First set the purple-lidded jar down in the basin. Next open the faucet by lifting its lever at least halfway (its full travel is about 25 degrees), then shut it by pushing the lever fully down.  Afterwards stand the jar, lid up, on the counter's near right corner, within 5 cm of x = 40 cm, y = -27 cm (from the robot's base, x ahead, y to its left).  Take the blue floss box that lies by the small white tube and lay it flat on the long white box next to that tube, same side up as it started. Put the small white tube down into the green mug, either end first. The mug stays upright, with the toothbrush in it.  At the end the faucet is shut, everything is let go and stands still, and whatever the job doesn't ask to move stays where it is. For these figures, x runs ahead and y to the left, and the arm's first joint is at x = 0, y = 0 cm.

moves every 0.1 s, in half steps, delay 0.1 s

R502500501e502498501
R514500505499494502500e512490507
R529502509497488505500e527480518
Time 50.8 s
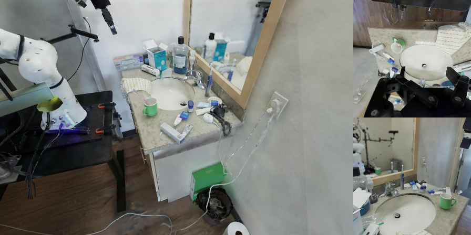C544 R425571468527595486467522592088e309514407

R551504514498480509500e547466529
R575504520497472511500e571452542
R601508524498466515500e594442552
R620516525498462517500e619436560
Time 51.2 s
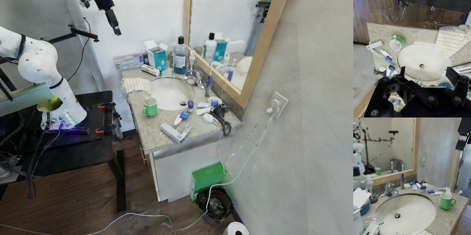C544 R429572469526596487460523589088e312512409

R640526524499456519500e642436563
R656536520499452521500e662440562
R670548512502450522500e682448557
R680562503504448522500e697460551
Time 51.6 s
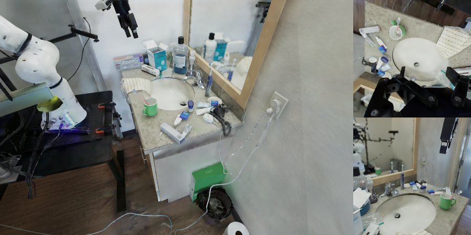C544 R448577471520598491439519577088e330503418

R690578491505448519500e708476540
R693592480507448519500e714494530
R694606467508448516500e715512519
R690618453510448514500e713528508
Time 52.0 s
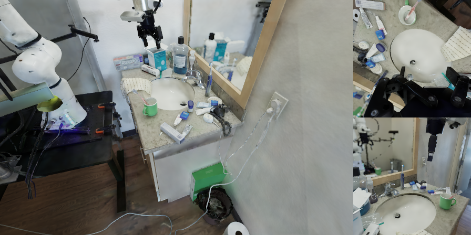C544 R473589468511599497420511559088e356499423

R683630441509450510500e706546497
R671638434510452508500e693560488
R657642429512456505500e679570475
R642640425511458503500e661578467
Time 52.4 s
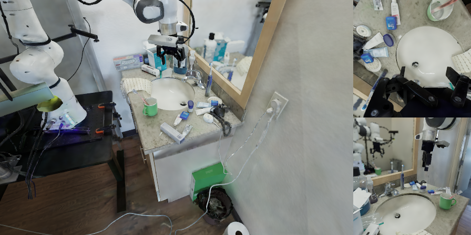C544 R496610456504600504408503539088e384504423

R623634425511462501500e643582463
R606626430510466499500e622582461
R591612435508470498500e600576464
R574592444507474496500e580568467
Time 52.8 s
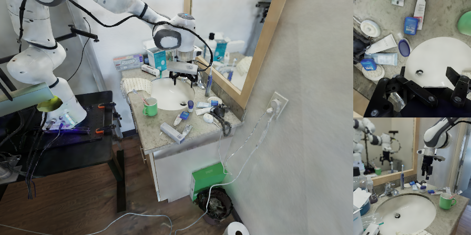C544 R511632443500600509403498522088e404515418

R561570457505480495500e560556474
R546544472503484495500e539538482
R533518485500490494500e522522490
R526502495500492494500
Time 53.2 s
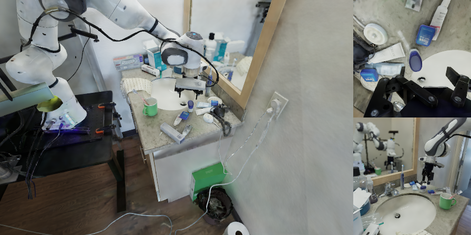C544 R517644436499599512401497514088e413522414

R520492499499494494500
R518492497499496496500
R516492498499496496500
R514494498
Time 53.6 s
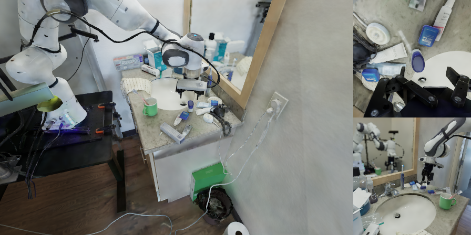C544 R518644436500599513401498513088e414523414

R512496499
R508500498
R506502499
hold
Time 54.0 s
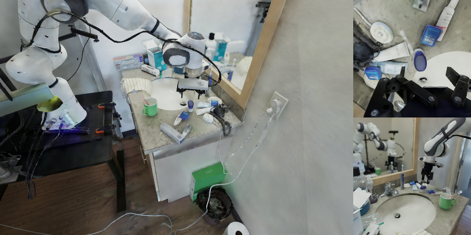C544 R520643436501599512401499512088e414523414

hold
hold
hold
hold
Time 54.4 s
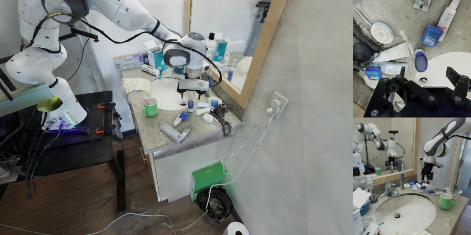C544 R520644436501599512401499512088e414524413

R503516503500484500476
R506536509500468500476
R507554511500470500478
R507562511500478500488
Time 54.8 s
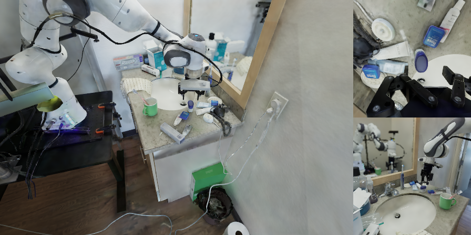C544 R520645436501599512400500505076e415525413

R508560508500486500500
R507542504500492500500
R507532504
R505524503
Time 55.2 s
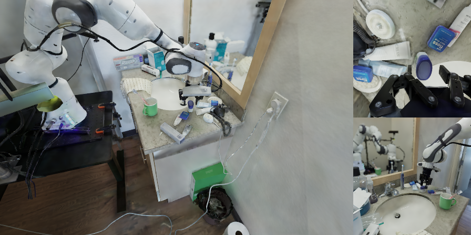C544 R521654437499599512400500495063e419530413

R503520503
R503520503
R503520503
R503520503
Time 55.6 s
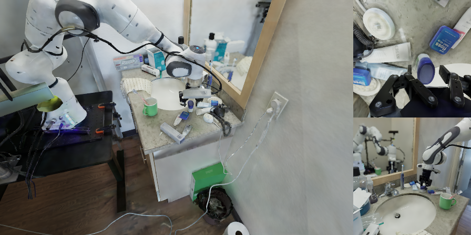C544 R521658437499599512400500495063e421532412

R501522504
R501518504
R500512502
R502504501
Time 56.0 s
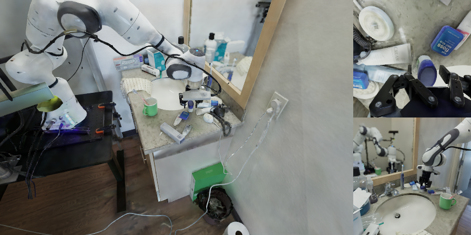C544 R521660438499599513400500495063e422533412

hold
hold
hold
hold
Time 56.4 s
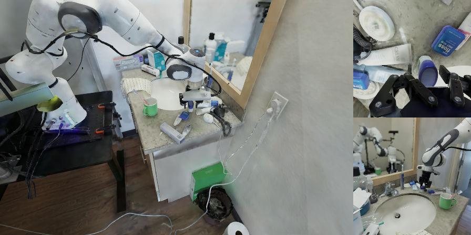C544 R521660438499599513400500495063e422533412

hold
hold
hold
hold
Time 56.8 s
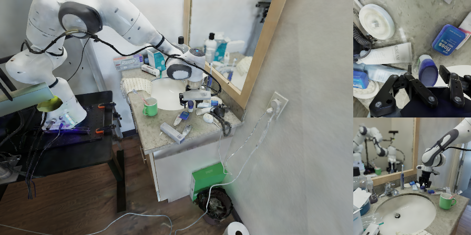C544 R521661438499599512400500494063e422534413

hold
hold
hold
hold
R499500502502500500460
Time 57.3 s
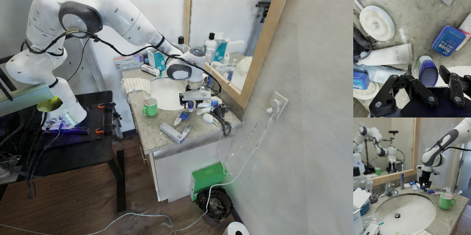C544 R521661438499599512400500494063e422534413

R498500500502500500460
R498500500502500500460
R498500500502500500460
R498500500502500500460
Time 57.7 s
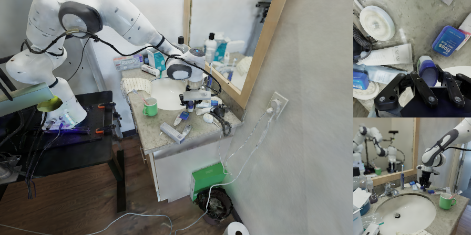C544 R521661438499599512400500494039e422534413

R498500500502500500465
R498500500502500500465
R495472505500508500465
R494442508500514502490
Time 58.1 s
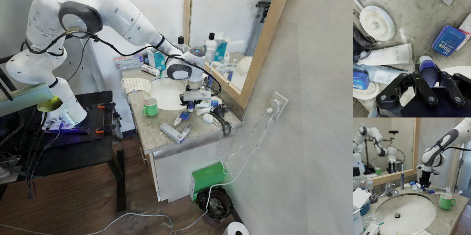C544 R522661438499599512400500494035e422533413

R479414530499530502490
R461392551497542505490
R438408574496546507490
R420434582496546507490
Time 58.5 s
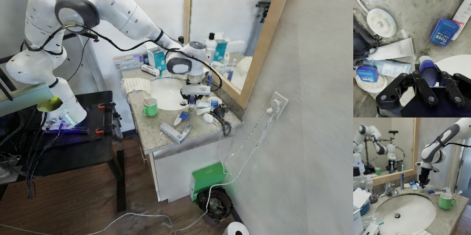C544 R523654440502599512400501504035e420530414

R417460573496542507490
R418478566495542505490
R423486563495542503490
R430488559495540503490
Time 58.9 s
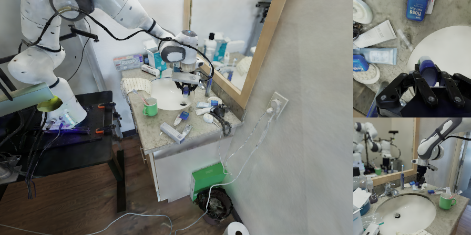C544 R514647455501600510403498526035e413523421

R430490563497542503490
R430490565496544501490
R435492560496540501490
R435502560496540501490
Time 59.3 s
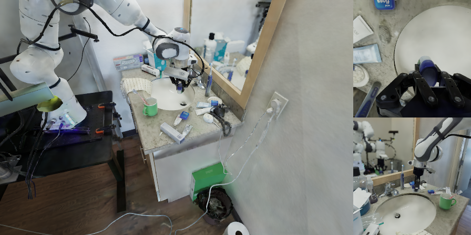C544 R506648466501600508410497543035e410520426

R437512560494542501490
R441516552494540501490
R444530549494542501490
R449542544494542501490
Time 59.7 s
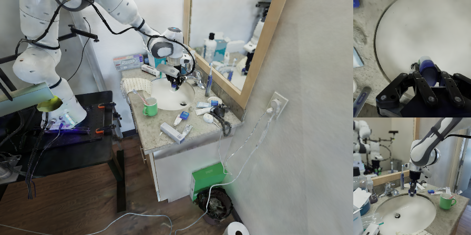C544 R499651476501600507418497557035e408519431

R458548538494540501490
R467566531494540501490
R474578527494540500490
R479580522494538500490
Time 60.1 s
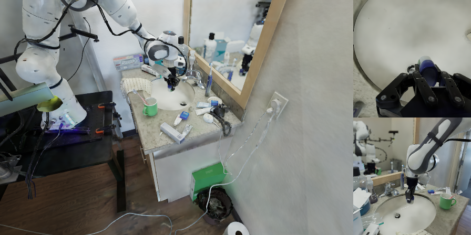C544 R492659483501600505432497573035e409521437

R484586517494538500490
R489588513494540501490
R494584510494538501490
R501582510494534501490
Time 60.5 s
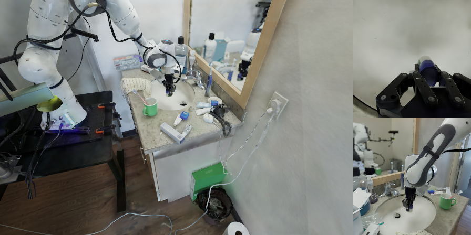C544 R488670486501600503444498583035e412526442

R505578513496530499490
R508570515496528499490
R506560515496524501490
R507542513498518500490
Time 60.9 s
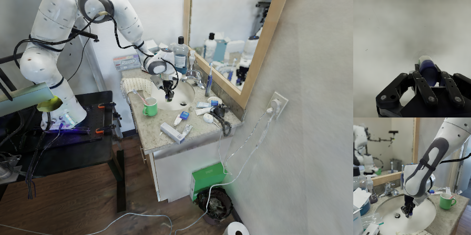C544 R487683486500600501457499591035e417534446

R509534510498512500490
R508528508500510500490
R506524509500508500490
R506524509500508500490
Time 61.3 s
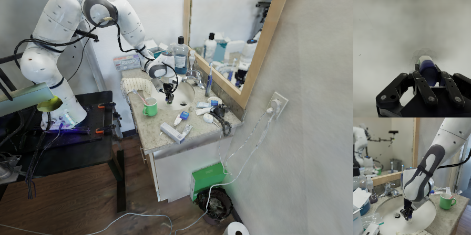C544 R487688487500600500461500592035e419538448

R504522507498506500490
R504522507498506500490
R504522507500506500490
R504518509500506498490
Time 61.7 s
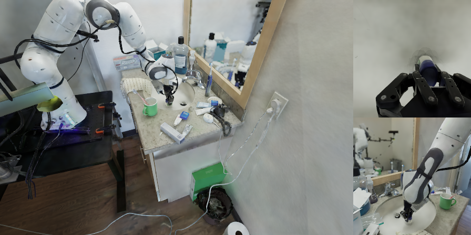C544 R487691487500600500461500592035e420540449

R504512507500506498490
R504508507498506500490
R504504507498506500490
R502504508498506500490
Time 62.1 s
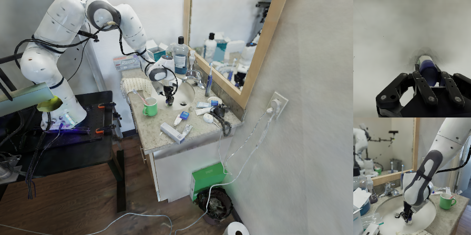C544 R488693487501600501461500592035e420541450

R501504506498506500490
R499504504
R499502502
R496502501
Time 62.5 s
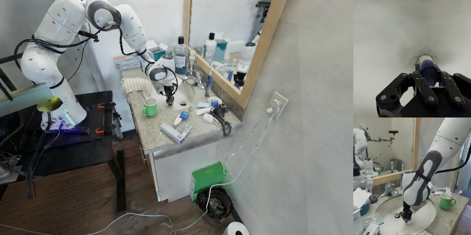C544 R488693488501600500463500593035e420542450

R496502501
R496502499
R496502499
R496502499
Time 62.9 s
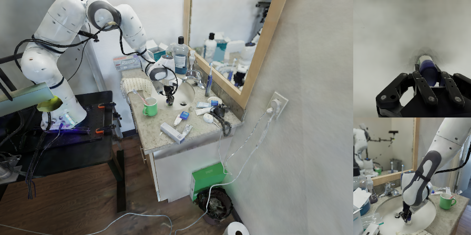C544 R488693488501600500464500593035e420542451

R496502499
R496502499
R496502499
R496502499500500502525
R496502499500500502525
